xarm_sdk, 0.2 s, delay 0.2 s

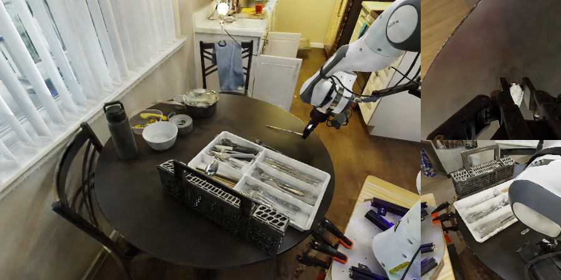R 428 -390 35, 20 3 -98, 1 100 3, 21. Camera 221 557 731, 50 -58 -64, -77 -64 -1
arm.set_servo_cartesian([428.5, -390.4, 35.0, 178.2, 11.3, 178.9])
arm.set_gripper_position(204)

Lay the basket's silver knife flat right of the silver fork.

arm.set_servo_cartesian([417.8, -397.0, 17.0, 179.8, 11.7, 179.5])
arm.set_gripper_position(0)
